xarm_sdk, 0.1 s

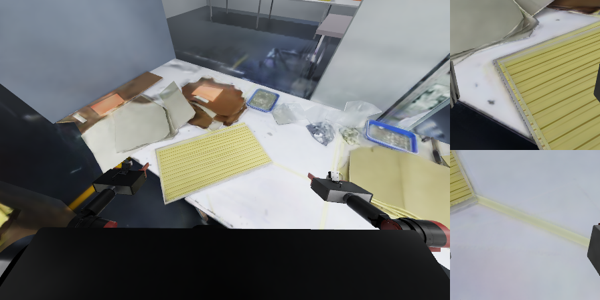R 376 -394 225, 76 -4 -65, -10 -99 -5, 70. L 436 396 216, 90 -3 -44, -6 -100 -4, 70. Base. Camera 109 2 786, 59 0 -81, 1 -100 0
right.set_servo_cartesian([376.2, -394.1, 225.0, -175.8, -49.4, -8.9])
right.set_gripper_position(850)
left.set_servo_cartesian([436.0, 395.5, 216.5, -174.5, -63.5, -8.3])
left.set_gripper_position(850)
base.move(0.0, 0.0, 0.0)

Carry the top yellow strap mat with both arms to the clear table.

right.set_servo_cartesian([381.2, -386.3, 219.1, -175.2, -47.5, -11.0])
right.set_gripper_position(775)
left.set_servo_cartesian([434.3, 389.2, 211.6, -172.5, -61.6, -12.2])
left.set_gripper_position(769)
base.move(-0.1, 0.0, 0.0)
